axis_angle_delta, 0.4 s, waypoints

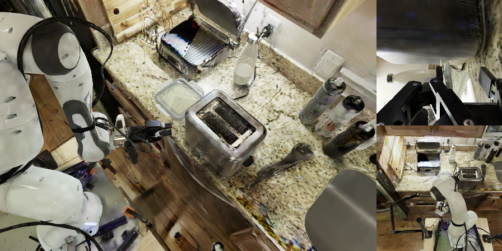R 429 19 58, 87 -50 -7, -8 1 -100, 50. Camera 196 -345 872, 32 35 -88, 73 -68 0

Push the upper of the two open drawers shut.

position: -0.6 0.0 0.8; rotation: 0.30 -0.94 -0.12 2.4; gripper: 5.0
